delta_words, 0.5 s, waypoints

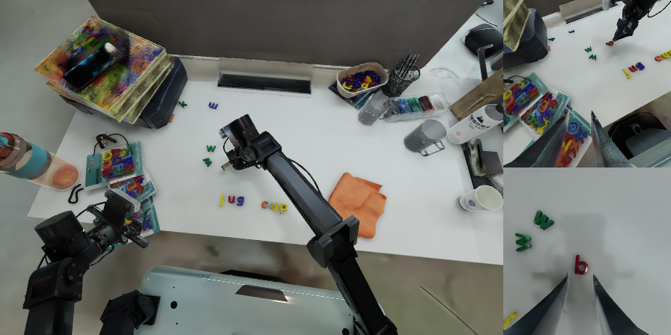R -42 700 316, -25 90 35, 81 0 58, 34. L -296 609 119, 33 66 68, 85 11 -52, 32. Camera 739, -1 93 36, 100 1 0

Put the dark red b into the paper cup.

R left 6 down 32 away 8 tipaway 0 open 1 L right 0 tipaway 0 close 1
